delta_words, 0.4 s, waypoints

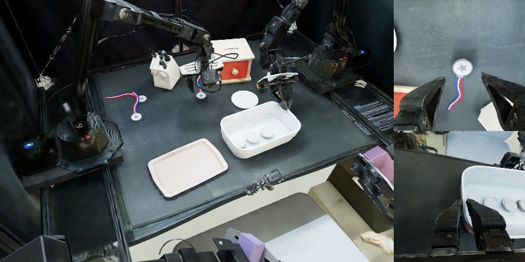R 296 608 671, 27 51 -81, -88 -20 -42, 5. L 15 643 816, 0 100 1, -95 0 -30, 59. Camera 680, 0 73 68, 100 0 0

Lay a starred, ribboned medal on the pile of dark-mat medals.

R right 0 close 4 L left 2 down 28 near 1 tipaway 0 open 1
